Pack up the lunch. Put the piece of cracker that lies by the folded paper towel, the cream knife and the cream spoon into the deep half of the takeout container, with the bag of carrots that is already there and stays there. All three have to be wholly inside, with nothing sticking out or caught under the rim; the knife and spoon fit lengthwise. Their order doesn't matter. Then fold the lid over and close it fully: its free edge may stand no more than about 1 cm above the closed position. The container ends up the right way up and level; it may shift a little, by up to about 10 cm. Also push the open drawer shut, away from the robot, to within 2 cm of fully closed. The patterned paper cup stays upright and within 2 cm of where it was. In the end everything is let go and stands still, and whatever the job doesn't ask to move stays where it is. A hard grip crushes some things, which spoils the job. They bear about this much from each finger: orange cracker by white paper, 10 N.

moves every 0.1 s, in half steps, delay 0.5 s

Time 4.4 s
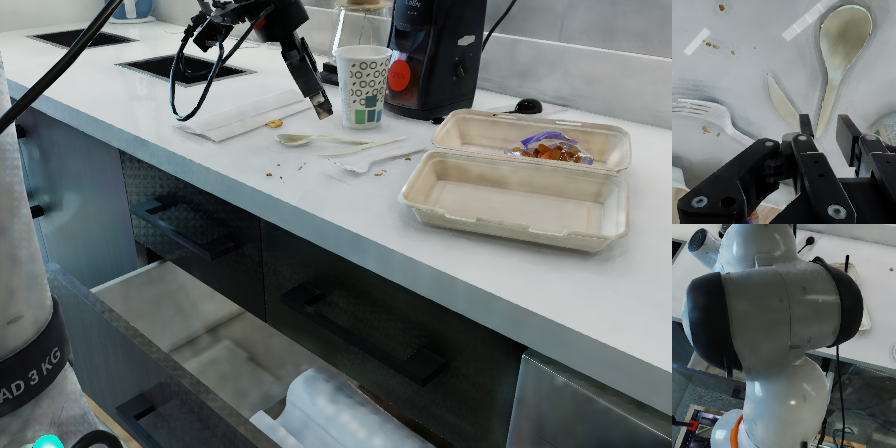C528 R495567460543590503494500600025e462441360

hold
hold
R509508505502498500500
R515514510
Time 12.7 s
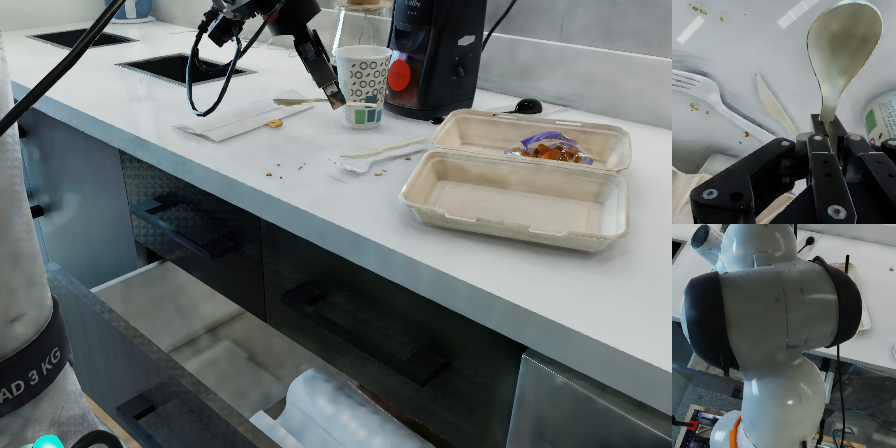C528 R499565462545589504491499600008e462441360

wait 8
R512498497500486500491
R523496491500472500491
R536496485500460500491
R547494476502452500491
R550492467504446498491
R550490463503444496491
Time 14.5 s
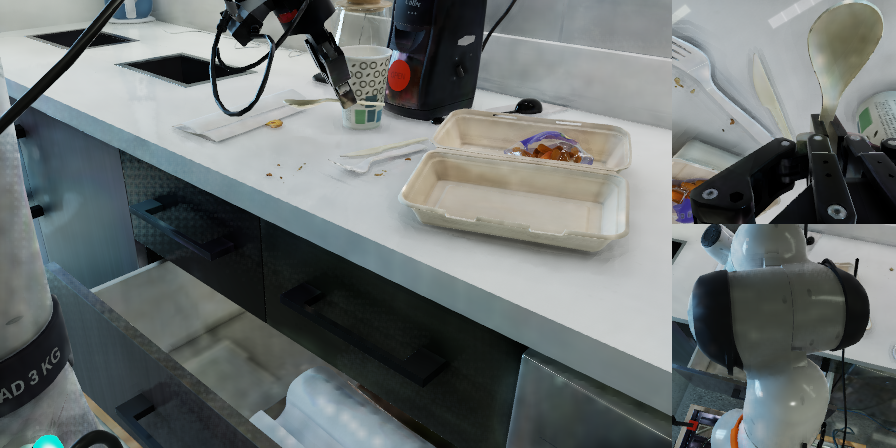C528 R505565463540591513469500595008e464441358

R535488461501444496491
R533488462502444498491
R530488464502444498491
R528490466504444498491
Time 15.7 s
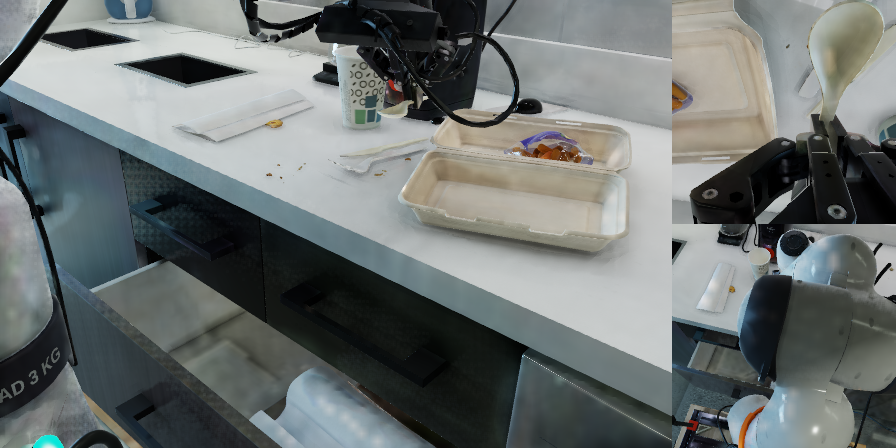C528 R525561452520590538410501544008e473440342

R535494492507444505491
R535494492507444505491
R535494492506444503491
R537494491506444503491
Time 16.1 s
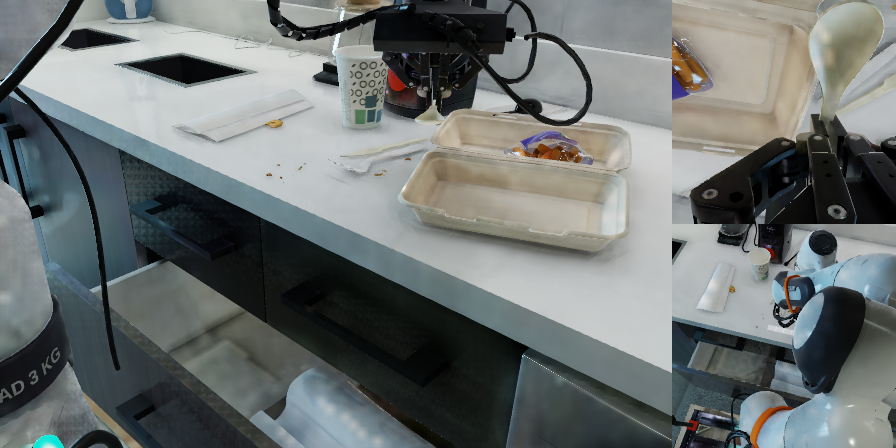C528 R531562447509591541402502518008e484445331

R537494491506444501491
R539494489506446501491
R539494489504446501491
R541494487504446501491
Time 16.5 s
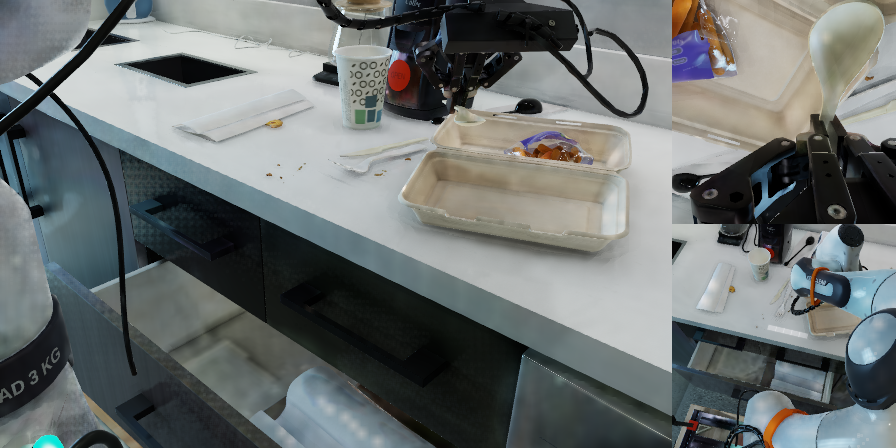C528 R538561444496591541401500490008e495454321

R541494489504446501491
R541496493504446501491
R534514500502456502491
R527532505502466500491
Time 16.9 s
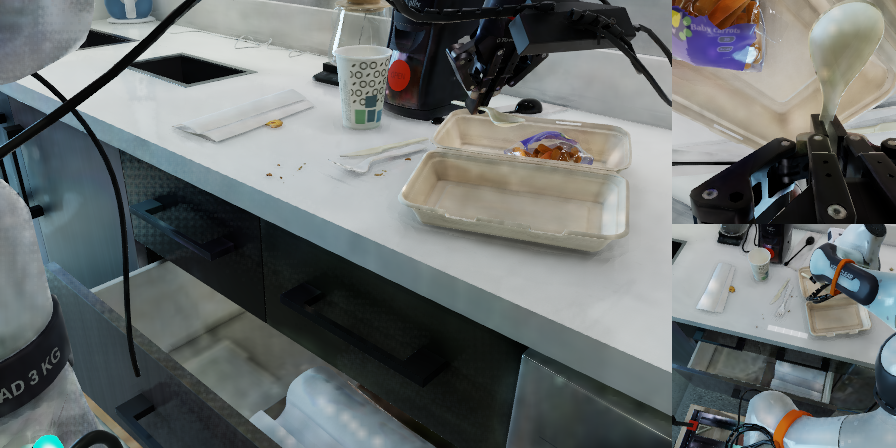C528 R543560441483590539407499462008e503464315

R517534508500480500491
R513544508500490498491
R511544505498496496491
R510542503497498494491
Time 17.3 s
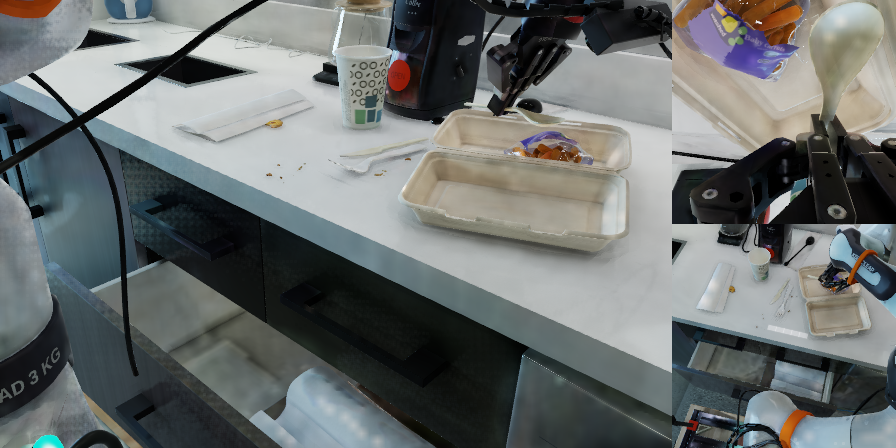C528 R549559437472590534421499438008e508472314

R512534502497500494491
R515530504497500492491
R515530504497500492491
R515532504497500490491
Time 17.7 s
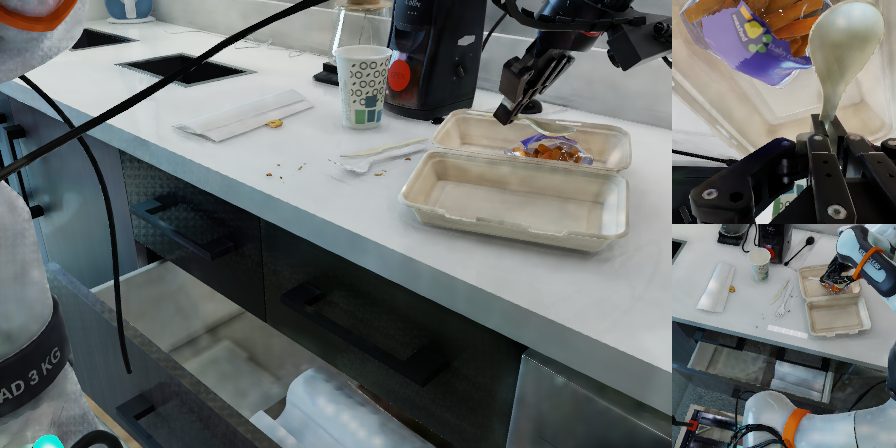C528 R551563438466589532429499430008e511477317

R515532504499502490491
R517534506499502490491
R517530506499502490491
R515524506499502490491
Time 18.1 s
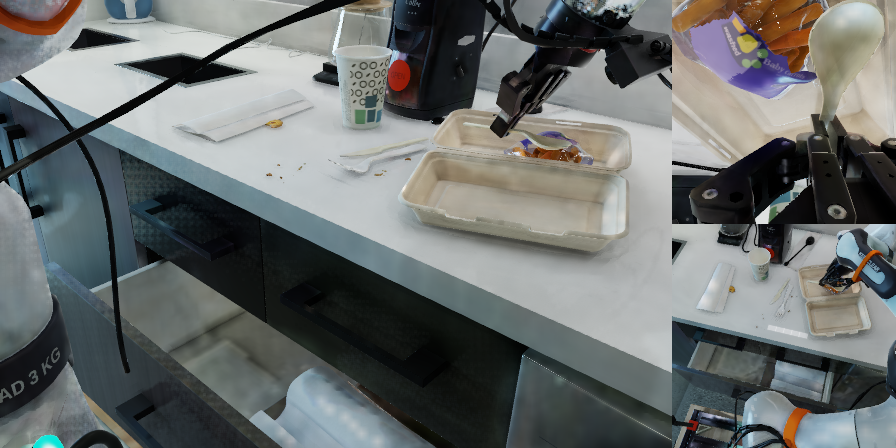C528 R550567437465588531430497429008e512479317

R515518506499502490491
R517514506499502490491
R517514504499502490491
R517514504499502490491
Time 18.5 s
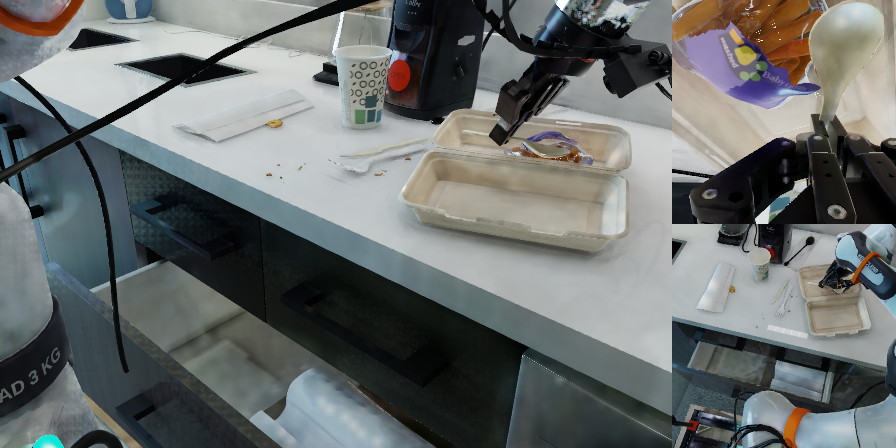C528 R550570437464588531430497429008e513480318

R513512504497502490491
R506508501497500494491
R504504500
R502500498
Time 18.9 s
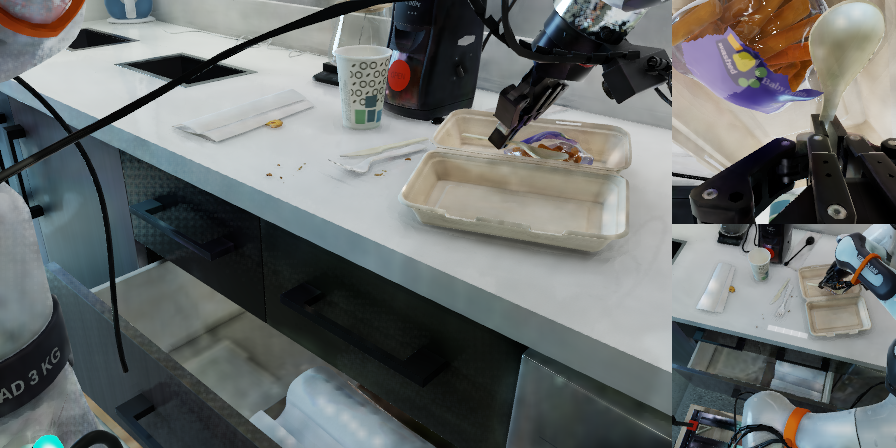C528 R551571438465588532430497429008e513481318

R503498496
R503496496
R501496496
R500498496
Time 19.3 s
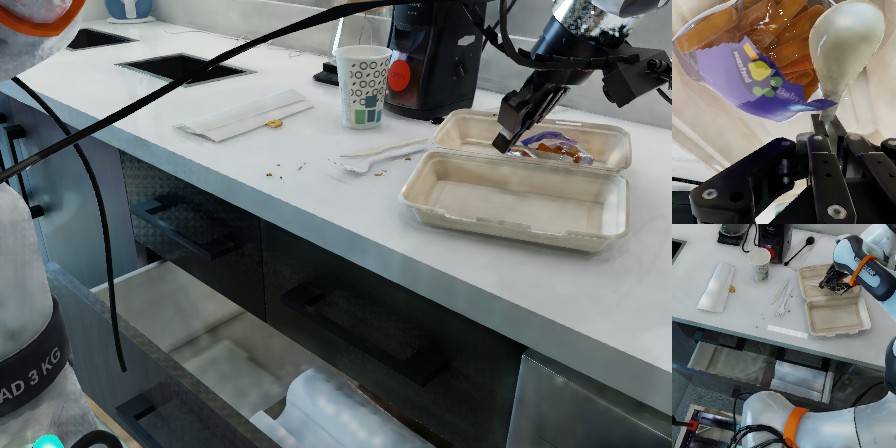C528 R552573439467589531430500429008e513481319

hold
hold
R496500499
R496500499
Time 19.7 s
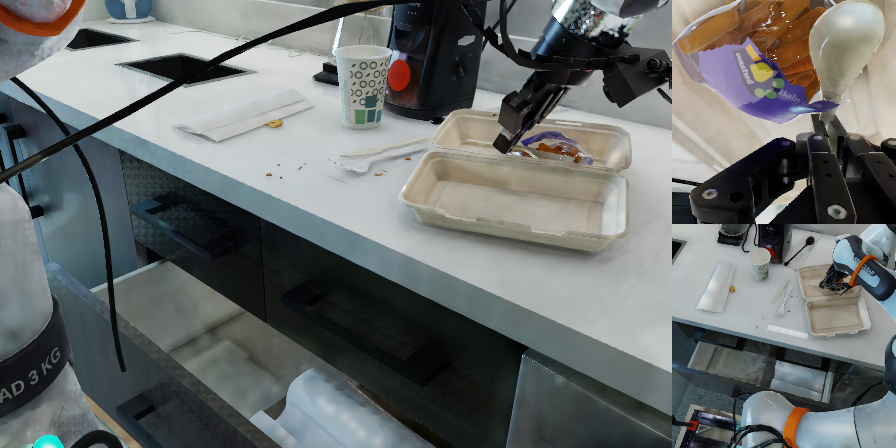C528 R552572438468589531430500429008e513481319

R496500499
R496500499
R496500499
R496500499
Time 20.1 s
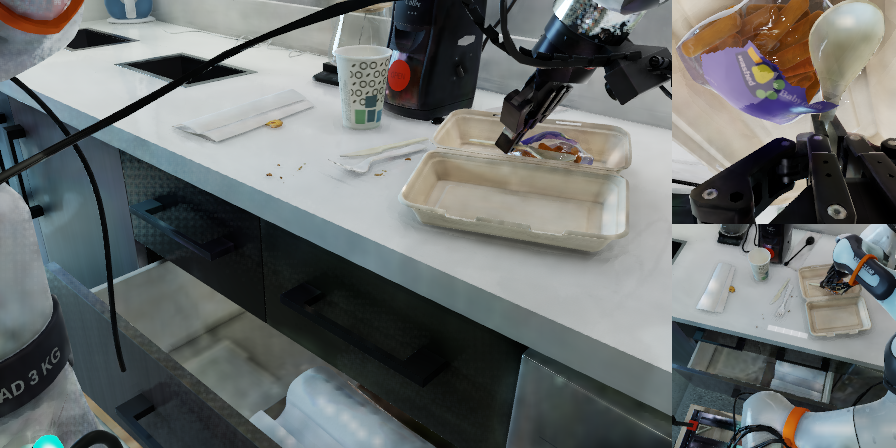C528 R553572438468590531430500429008e513480319

R496500499
R496500499
hold
hold
hold
hold
R498498500500500500514
R498498500500500500514
R500498500500500500514
R500498500500502500505
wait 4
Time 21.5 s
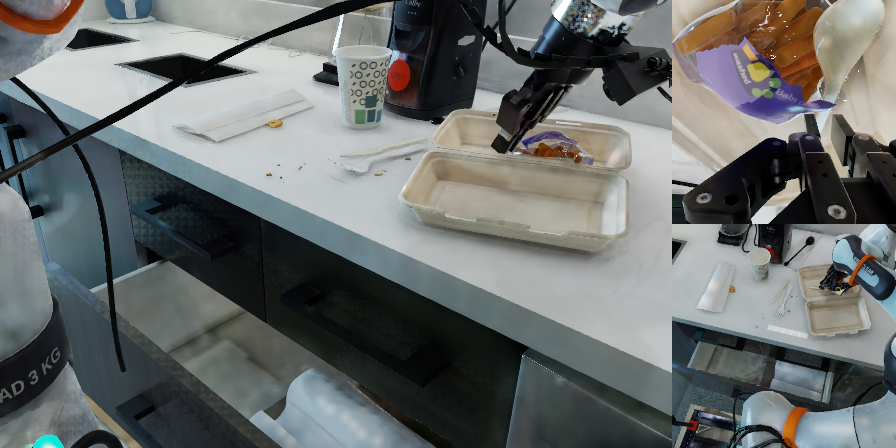C528 R552572438468590531430499429020e513480319

hold
hold
hold
R500472500
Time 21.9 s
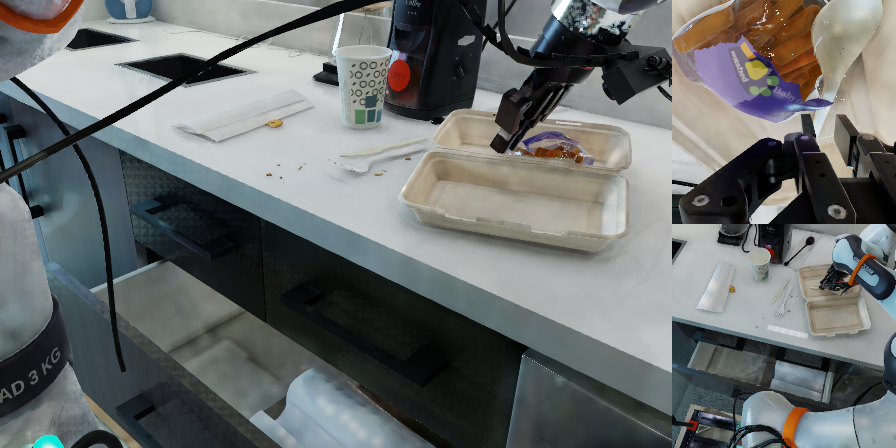C528 R552572438468590530429499429023e513479319

R498444500
R488432503502508500500
R478428505500514500500
R472446502500528500500
R472466502502540498500
R472482502504548498500
R470490502504550498500
R468492502504552500500
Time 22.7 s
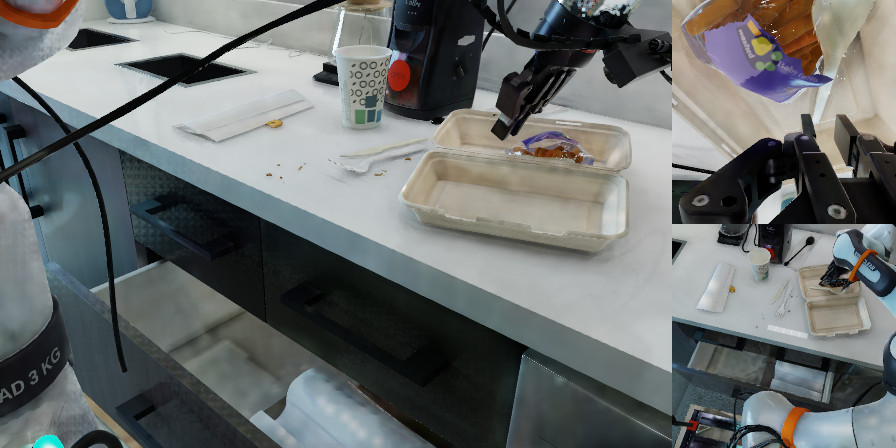C528 R552566439469589532427500431023e511476319

R466490504504552498500
R467492506504554498500
R467494506501554496500
R467496506501554496500
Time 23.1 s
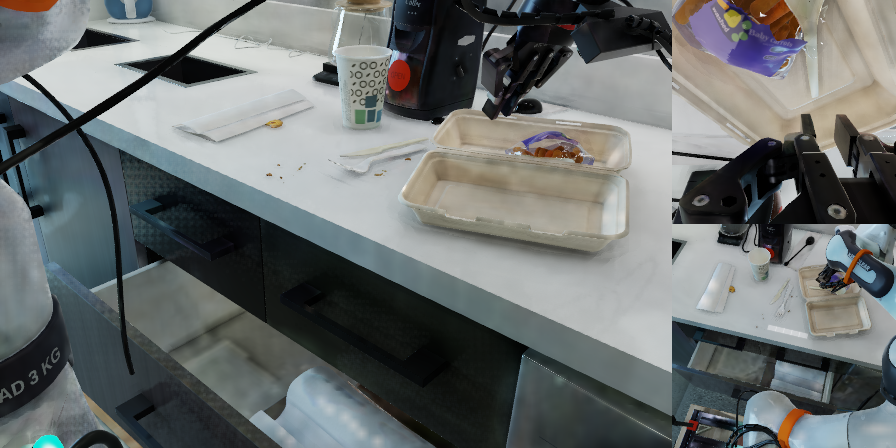C528 R549561440476589538415500447023e507469316

R469496506501552496500
R470496506501552494500
R471496510499552494500
R470494514499554494500
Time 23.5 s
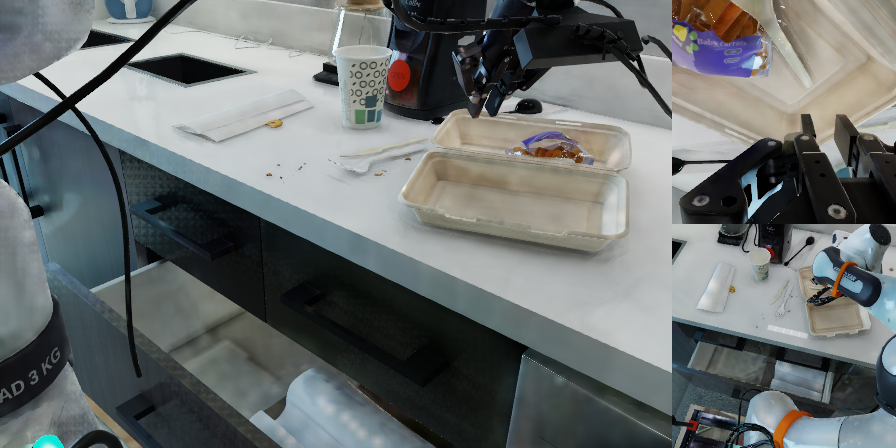C528 R543561442488588546403500476023e500461316

R468492518499554494500
R468490518499552492500
R466488518499552492500
R466486518501552492500
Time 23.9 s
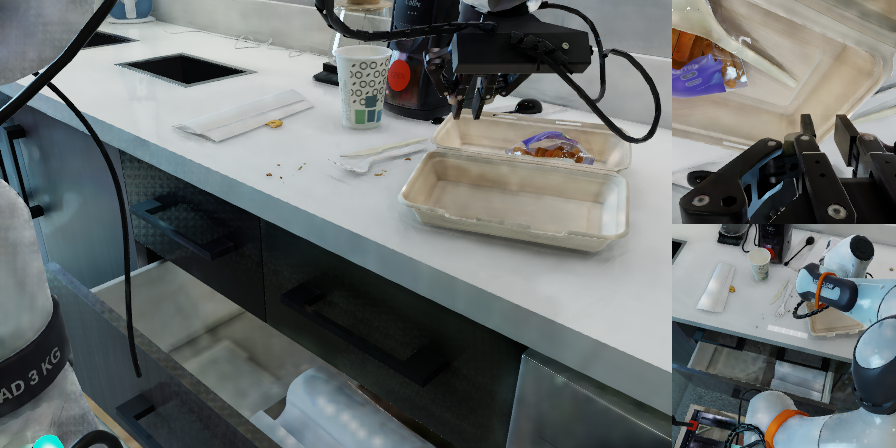C528 R539562442499587549400499500023e493453320

R464486519501546494500
R466484518503536494500
R464490519502528498500
R464498517502522498500
